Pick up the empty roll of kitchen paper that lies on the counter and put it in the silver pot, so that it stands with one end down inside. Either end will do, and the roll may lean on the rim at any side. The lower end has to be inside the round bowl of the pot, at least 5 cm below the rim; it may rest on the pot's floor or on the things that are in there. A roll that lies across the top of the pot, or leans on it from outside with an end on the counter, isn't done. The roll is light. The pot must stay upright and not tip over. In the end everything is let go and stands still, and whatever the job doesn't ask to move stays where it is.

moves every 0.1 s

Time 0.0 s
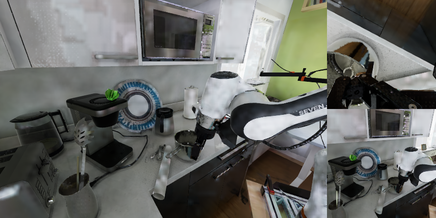C520 R540596360494597523446516418088e649500296

R495501497501505501500
R490502493503509503500
R481503488505516505500
R475504485507521506500
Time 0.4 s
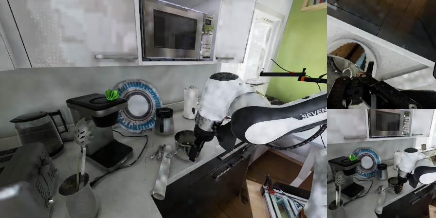C520 R537596357493597525438515423088e648500295

R473505485508525506500
R471505487509527506500
R469504489509527507500
R467504490509527507500
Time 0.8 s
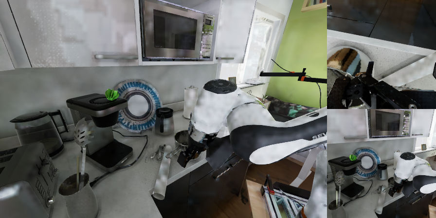C520 R530598351494594534420516442088e642499294

R466505490508527507500
R466506489508527507500
R465507488508528507500
R466507487508528506500
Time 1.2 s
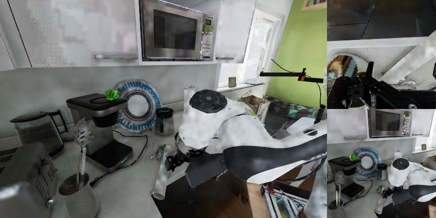C520 R520600346496590542407512466088e632499295

R465507487508528506500
R463508486507528506500
R463509487506527506500
R465509489505524506500
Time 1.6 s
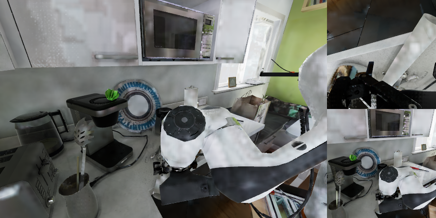C520 R511602340502587550401507492088e621499301

R468509491504521505500
R477506496503515503500
R481505497502512502500
R484504498503510502500
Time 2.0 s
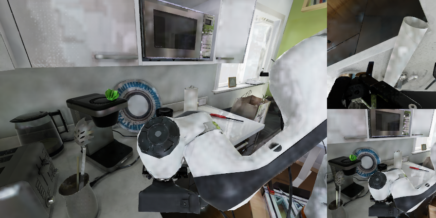C520 R505605338506586551400503506088e611501309

R486502497503509501500
R487502495503508501500
R489502495502507501500
R490502496502507501500
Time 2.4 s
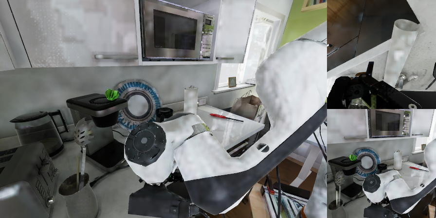C520 R502606337508585552401502512088e607502313

R491502497503506501500
R491502497503506501500
R493501498502505500500
R495500499502504500500
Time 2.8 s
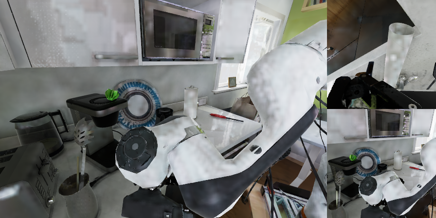C520 R499607335509585552402500517088e603504315

R497498500502502500500
R498497501
R500497501
R500497501
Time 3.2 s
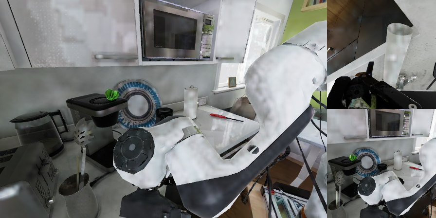C520 R499607335509585552402500518088e602504316

R500498501
hold
hold
hold
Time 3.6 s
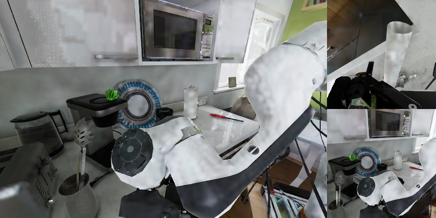C520 R499607336510584554402500519088e602504316

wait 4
R502509508
R503519517
R504530525
R505537529
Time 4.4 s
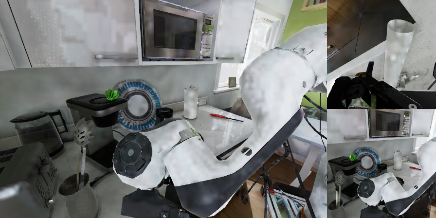C520 R499609338511583555402500519088e601505317

R505538527498500501500
R505533522
R504527517
R503521513
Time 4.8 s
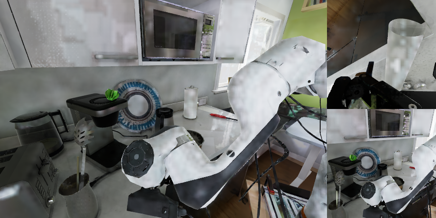C520 R500619346512583554402502520088e597507322

R503517510
R503514508
R503513508
R503510506
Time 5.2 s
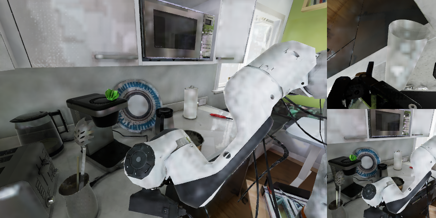C520 R501623348512583554402502520088e596508323

R503511506
R503511507
R503510506
R503508505
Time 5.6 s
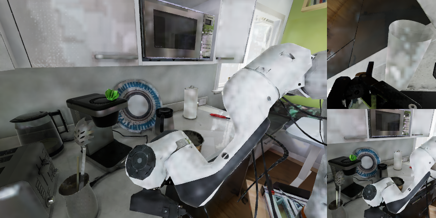C520 R501624349512583554402501520088e596508324

R503507504
R503505503
R503505503
R503504503500500501460
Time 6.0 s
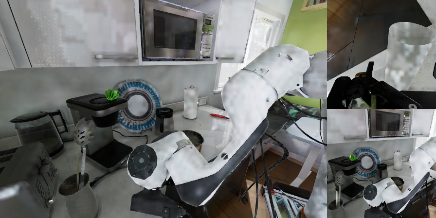C520 R501626350511584553402501520087e596509325

R503501503500500501460
R502499501501500501460
R501498501501500500460
R501497501501500500460
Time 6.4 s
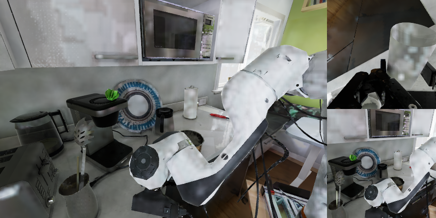C520 R501627350511584553402500520056e596509325

R501497500501500500460
R501497500501500500460
R501498500500500500460
R501499500500500500460
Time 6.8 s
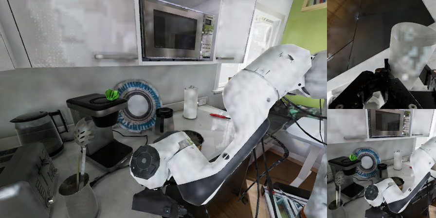C520 R501626350511584553402500519045e596508324

R501500500500500500460
R500501499
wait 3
R495491500
R490481501
R478474503
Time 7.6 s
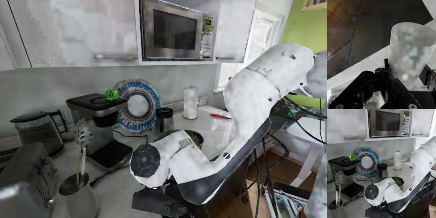C520 R500624351509584554402498519045e597508324

R468470505
R469462504497500497490
R473457503495501497490
R479451501493502496490
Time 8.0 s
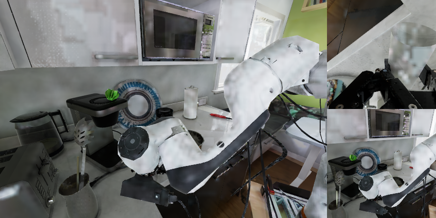C520 R493614353507583555402496519045e597508323

R485445500493502496490
R492435499492502497490
R498427497491501497490
R510423499488502498490
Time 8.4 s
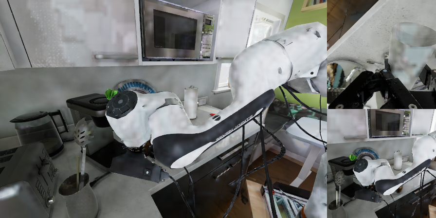C520 R488593353508586550403496522045e600506320

R521423503485503499490
R533440508483503500490
R541456511483503501490
R546470511483503501490
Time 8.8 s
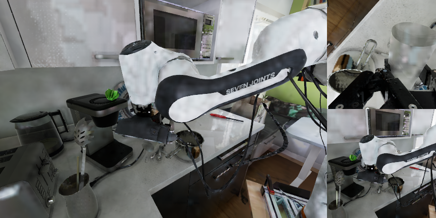C520 R494575355506592539404495527045e608502315

R539484507486502499490
R541493506486502500490
R544498505486502501490
R546500506485502501490
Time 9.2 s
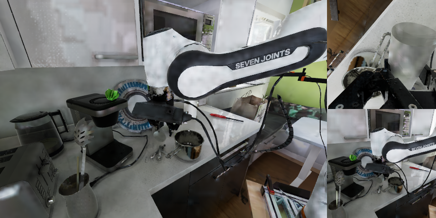C520 R506569359506597524406498533045e617499309

R541499507487501502490
R535500505489500502490
R529502502490499502490
R524505500491499501490
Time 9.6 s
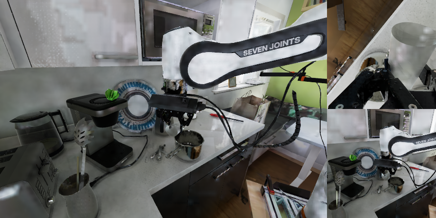C520 R516568362504599515407499536045e624498304

R520505499492499501490
R516505499493499501490
R512505498494498501490
R510504497494498501490
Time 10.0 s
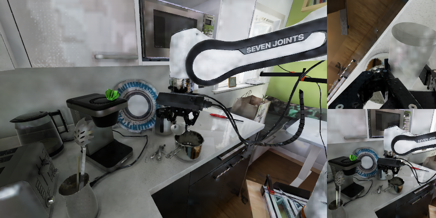C520 R521569363503599511407499538045e626498302

R509504497495498501490
R509504498495498501490
R510505499494498501490
R507504498495497501490
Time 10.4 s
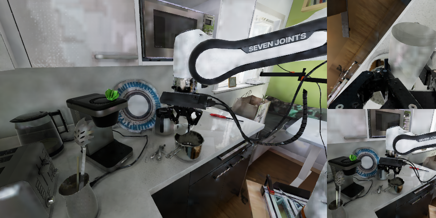C520 R523569363503600509408499538045e628498301

R504504498496497501490
R501503496497497500490
R500503495497497500490
R499503495497497500490
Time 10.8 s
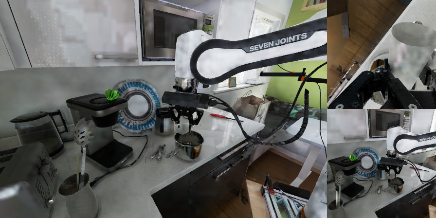C520 R525569364502600508408499538045e628498300

R499503495497497500490
R500503497497498500490
R500502498
hold
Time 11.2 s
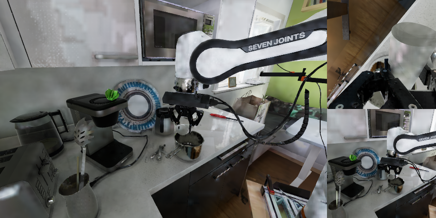C520 R525570363502600505407500537045e628498300

hold
hold
hold
hold
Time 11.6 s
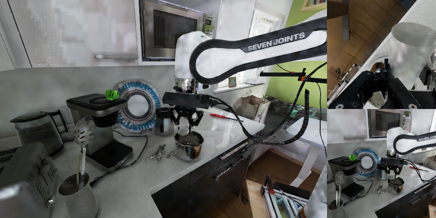C520 R524570363502600505407500536045e628498300

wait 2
R504509508496500501490
R507518516491500503490
R509530523489500504490
R508535527489500504490
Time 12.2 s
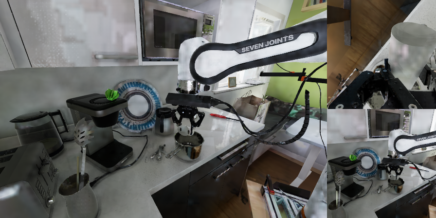C520 R527574366500600497407501536045e628498302

R504536526490500504490
R501533521492500504490
R498528516494500504490
R498523512496499503490
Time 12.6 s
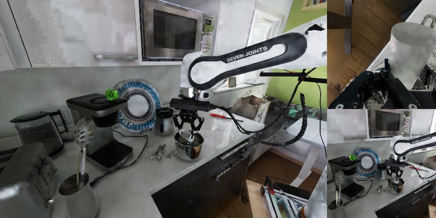C520 R530583372497599488407502537045e626498307

R497518509498499503490
R497515508
R497513507499500502490
R497511507
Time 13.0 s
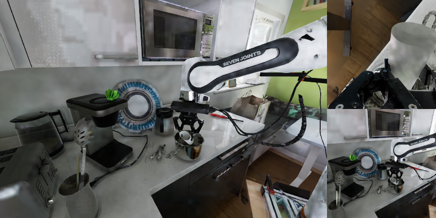C520 R530587373496599486407502536045e625498308

R497511507
R497512508499500502490
R497513507
R497511507
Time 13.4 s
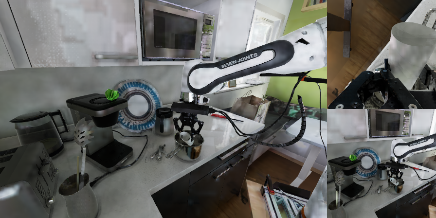C520 R530589374496599485407501536045e624498309

R497509505
R496506504
R496505504
R496504504
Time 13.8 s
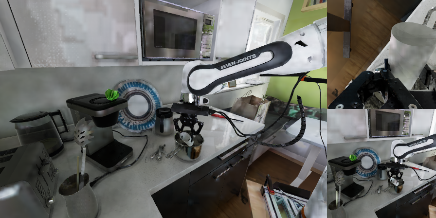C520 R530589375496599485407501536045e624498310

R496504504
R497504503
R498504501
R498502499
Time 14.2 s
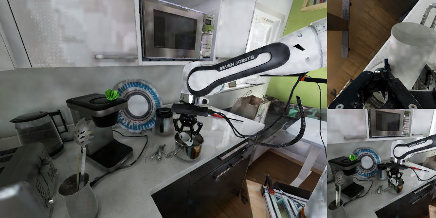C520 R530590376495599485407500536045e624498310

R498501498
R499500498
R500499499
hold
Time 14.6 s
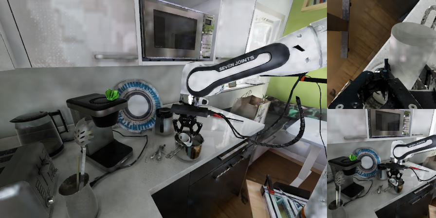C520 R529591375495599485407500536045e624498311

hold
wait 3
R500499500500500500540
R500499500500500500540
R500498500500500500540
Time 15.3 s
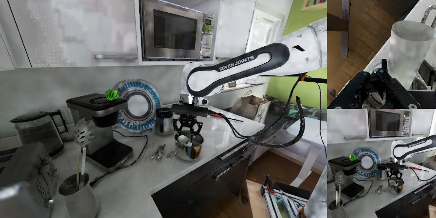C520 R530591375494599485407500536057e624498311

R500498500500500500536
R500488498500500500527
R499479497500500500517
R498463494500500500509
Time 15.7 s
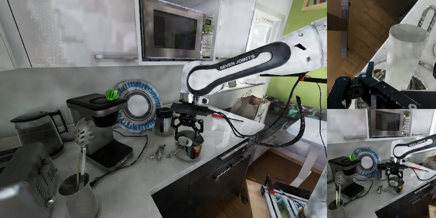C520 R529588376494599486407499536088e624498310

R498451491
R498444488
R498441488
R499458491
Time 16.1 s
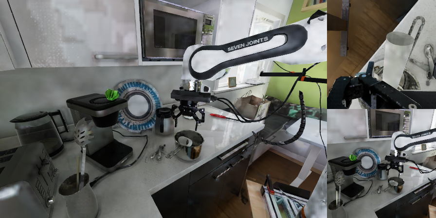C520 R528574373493599487406498534088e626498307

R500475494498502498500
R501491497498502498500
R502498498498502498500
R501500498498502498500
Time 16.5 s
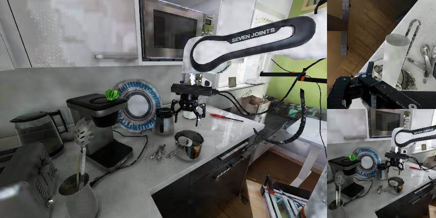C520 R528569372493599487406498534088e627498306

R501500498498502498500
R500499499498502498500
hold
R498499501
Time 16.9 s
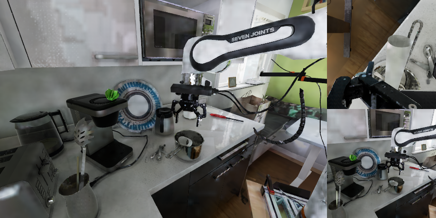C520 R529569372494599485407500536088e626498307

R498500501
hold
hold
hold
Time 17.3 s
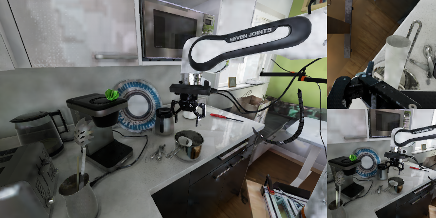C520 R528569372495599485407501536088e626498308

hold
hold
hold
hold
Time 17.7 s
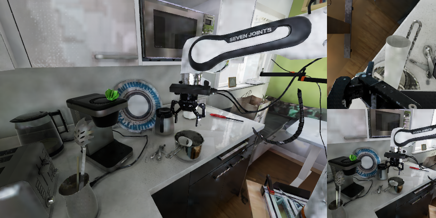C520 R528569372495599485407501536088e626498308

hold
hold
hold
hold
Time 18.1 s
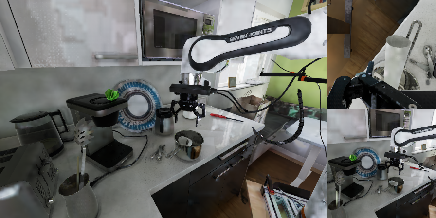C520 R528569372495599485407501536088e626498308

hold
hold
hold
hold
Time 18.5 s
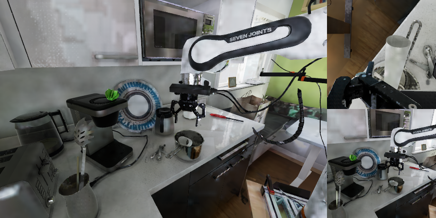C520 R528569372495599485407501536088e626498308

done
